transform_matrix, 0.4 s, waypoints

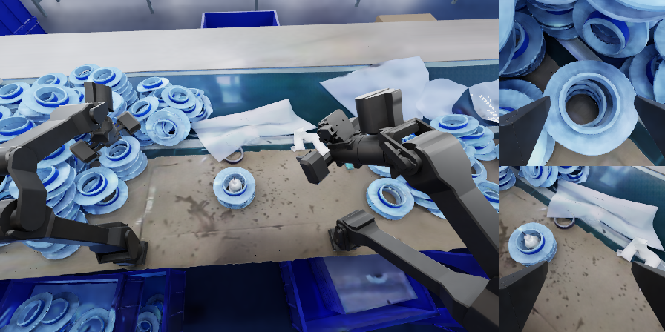R 187 -200 240, 55 43 -72, 61 -79 0, 85. L 331 401 125, 36 42 -83, 73 -68 -3, 85. Camera -98 -23 668, 50 -3 -87, -6 -100 0
right matrix: 0.569 0.614 0.547 0.187 0.443 -0.789 0.426 -0.200 0.693 0.000 -0.721 0.240; gripper: 0.085
left matrix: 0.576 0.735 0.358 0.331 0.604 -0.678 0.420 0.401 0.551 -0.025 -0.834 0.125; gripper: 0.085

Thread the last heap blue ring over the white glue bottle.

right matrix: 0.568 0.614 0.548 0.187 0.444 -0.789 0.425 -0.200 0.693 0.002 -0.721 0.240; gripper: 0.086
left matrix: 0.581 0.734 0.351 0.333 0.599 -0.678 0.427 0.405 0.551 -0.037 -0.833 0.091; gripper: 0.086
